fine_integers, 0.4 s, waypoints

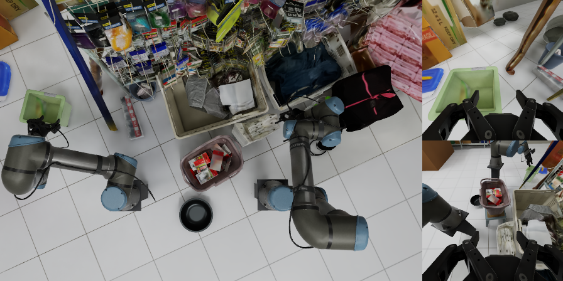R 307 -387 593, -25 58 -78, 92 39 -1, 88. L 428 847 275, 70 -11 -71, -21 -98 -5, 88. Camera 129 -59 2106, 9 0 -100, 0 -100 0
30734,-38687,59270,-13925,-21058,-4877,8757,42839,84748,27481,28527,-3335,11921,8760

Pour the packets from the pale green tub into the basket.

done
